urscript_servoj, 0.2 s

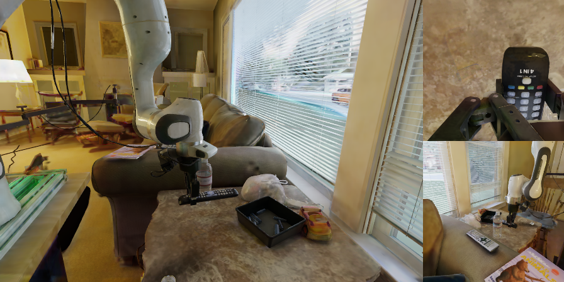R joints 19 41 0 -130 -11 173 27, 470 177 80, 3 0 -100, -6 100 0, 49. Camera 366 -473 483, 24 93 -28, 97 -25 2
servoj([0.3246, 0.7093, 0.0028, -2.2753, -0.1940, 3.0123, 0.4757])
rq_move(113)

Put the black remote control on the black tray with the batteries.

servoj([0.2291, 0.5720, 0.0594, -2.3235, -0.1874, 2.8912, 0.3743])
rq_move(228)
